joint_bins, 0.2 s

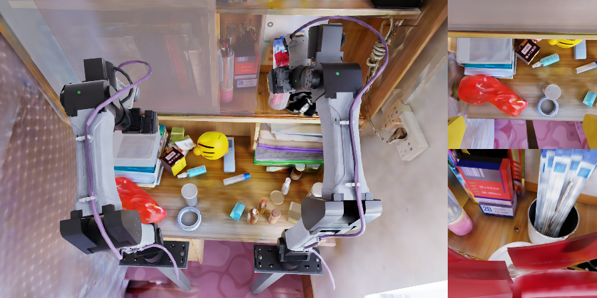R joints 3 88 115 -66 -11 -9, 381 -154 581, 75 24 -61, 30 -95 0, 54. L joints 14 76 97 -84 6 10, 270 258 486, 47 1 -88, 3 -100 1, 93. Camera -171 -8 1026, 57 2 -82, 4 -100 1

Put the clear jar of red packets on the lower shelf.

128 138 121 141 129 128 36 128 128 128 128 128 128 255
